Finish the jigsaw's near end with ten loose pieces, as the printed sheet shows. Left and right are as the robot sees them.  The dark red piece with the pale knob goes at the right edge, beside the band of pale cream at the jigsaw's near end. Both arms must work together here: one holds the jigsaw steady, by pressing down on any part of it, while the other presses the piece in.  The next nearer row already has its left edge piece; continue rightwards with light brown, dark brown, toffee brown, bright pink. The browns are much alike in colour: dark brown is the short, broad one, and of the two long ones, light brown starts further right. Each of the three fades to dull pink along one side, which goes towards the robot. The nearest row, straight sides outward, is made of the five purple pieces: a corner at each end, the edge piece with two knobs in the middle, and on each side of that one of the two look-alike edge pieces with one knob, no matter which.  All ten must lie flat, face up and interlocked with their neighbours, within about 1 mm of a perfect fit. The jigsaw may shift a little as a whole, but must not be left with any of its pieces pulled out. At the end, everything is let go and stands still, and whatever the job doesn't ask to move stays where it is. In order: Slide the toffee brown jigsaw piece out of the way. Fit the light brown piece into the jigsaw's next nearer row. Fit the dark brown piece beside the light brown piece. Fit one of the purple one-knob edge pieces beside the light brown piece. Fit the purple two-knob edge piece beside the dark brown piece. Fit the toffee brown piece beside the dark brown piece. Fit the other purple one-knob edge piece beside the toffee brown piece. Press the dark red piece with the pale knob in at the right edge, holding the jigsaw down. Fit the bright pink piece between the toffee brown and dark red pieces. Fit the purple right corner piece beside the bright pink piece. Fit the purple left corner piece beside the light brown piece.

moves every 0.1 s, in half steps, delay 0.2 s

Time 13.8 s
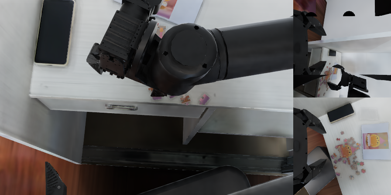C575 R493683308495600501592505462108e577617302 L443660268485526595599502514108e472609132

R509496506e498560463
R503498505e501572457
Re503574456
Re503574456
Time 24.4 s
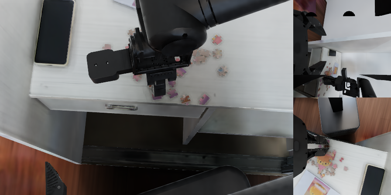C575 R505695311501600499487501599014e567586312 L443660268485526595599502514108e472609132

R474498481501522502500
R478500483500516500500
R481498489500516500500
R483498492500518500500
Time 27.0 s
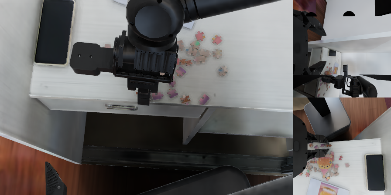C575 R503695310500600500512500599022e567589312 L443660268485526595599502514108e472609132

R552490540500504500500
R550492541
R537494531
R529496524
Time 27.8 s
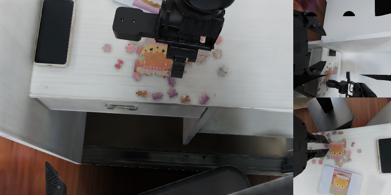C575 R519693322500600500515500599022e582586313 L443660268485526595599502514108e472609132

R514498510500502500500
R513498509e510484501
R512498511e509484499
R514498510
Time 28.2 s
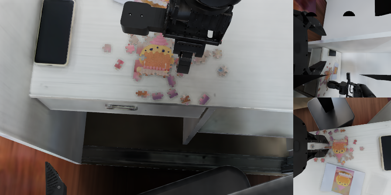C575 R522693324500600500516500599022e584585312 L443660268485526595599502514108e472609132

R509498506
R504498502
hold
hold
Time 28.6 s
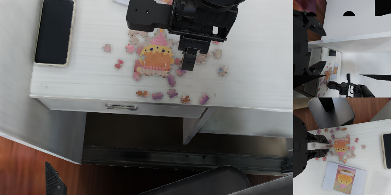C575 R524693325501600500516500599022e585584312 L443660268485526595599502514108e472609132

hold
R501508497498502501486
R503518493500502500486
R505520492500502500490
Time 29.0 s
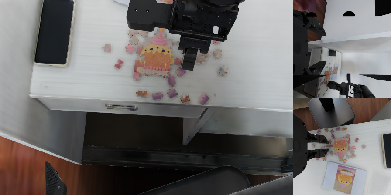C575 R524693325500600500516500599014e585584312 L443660268485526595599502514108e472609132

R501518494
R501514497
R501512497
R499508498
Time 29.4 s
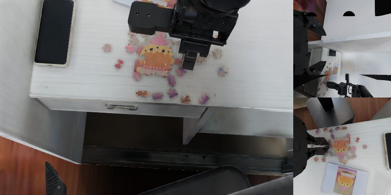C575 R524696324500600500517500599007e585586312 L443660268485526595599502514108e472609132

R500506500
R501506497
R501508494
R505506492
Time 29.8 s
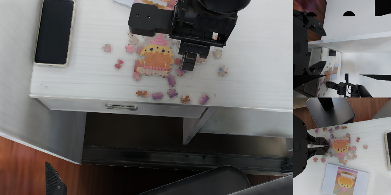C575 R524697324500600500517500599007e586586312 L443660268485526595599502514108e472609132

R510504489
R512504485
R512504485
R512504485
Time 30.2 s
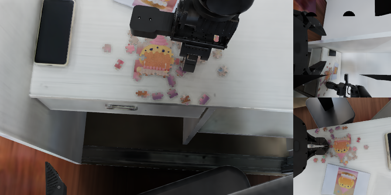C575 R525697323500600501517500599007e587586312 L443660268485526595599502514108e472609132

R512504485
R512504485
R514504484
R514504484
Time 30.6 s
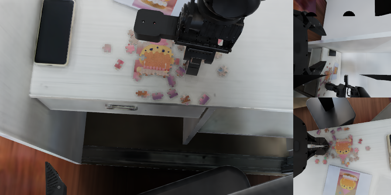C575 R527697321500600500517500599007e589587311 L443660268485526595599502514108e472609132

R512504485
R512504485
R512504485
R509504487
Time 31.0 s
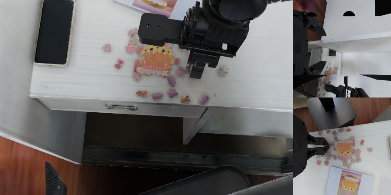C575 R528697320500600500517500599007e591587311 L443660268485526595599502514108e472609132

R506504491
R502496496
R500486500
R494476506500500500515
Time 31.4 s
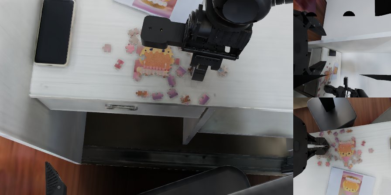C575 R529697319500600500517500599007e591586311 L443660268485526595599502514108e472609132

R488470510500500500515
R490480506500500500511
R493492504
hold
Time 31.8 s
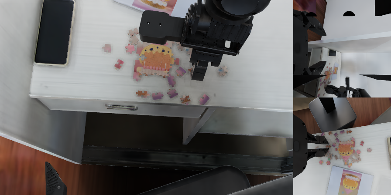C575 R528693320500600500517500599019e591585311 L443660268485526595599502514108e472609132

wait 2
R497510499500506500500
R499520498500512500500
R500524496500508500500
R502520496
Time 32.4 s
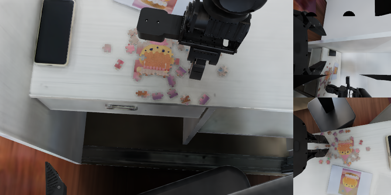C575 R528695320500600500521500598020e590585311 L443660268485526595599502514108e472609132

R501516497
R502514499
R501510497
R502508496
